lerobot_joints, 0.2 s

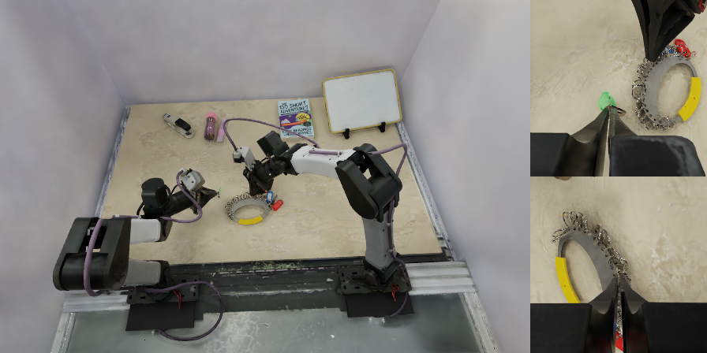R joints 39 116 75 -18 -34 -20, 294 46 49, -2 71 -71, 93 -25 -27, 2. L joints -2 79 11 46 50 17, 279 168 83, 56 -79 -25, -82 -57 0, 2. Camera -149 13 879, 52 -2 -86, -4 -100 -1
{"right_j1.pos": 38.8, "right_j2.pos": 115.7, "right_j3.pos": 75.3, "right_j4.pos": -17.8, "right_j5.pos": -33.8, "right_j6.pos": -19.9, "right_grip.pos": 2, "left_j1.pos": -2.2, "left_j2.pos": 79.0, "left_j3.pos": 11.5, "left_j4.pos": 46.0, "left_j5.pos": 50.0, "left_j6.pos": 16.8, "left_grip.pos": 2}

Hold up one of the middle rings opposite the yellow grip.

{"right_j1.pos": 38.8, "right_j2.pos": 115.9, "right_j3.pos": 75.4, "right_j4.pos": -18.3, "right_j5.pos": -34.5, "right_j6.pos": -20.1, "right_grip.pos": 0, "left_j1.pos": -2.2, "left_j2.pos": 79.0, "left_j3.pos": 11.5, "left_j4.pos": 46.0, "left_j5.pos": 50.0, "left_j6.pos": 16.8, "left_grip.pos": 0}
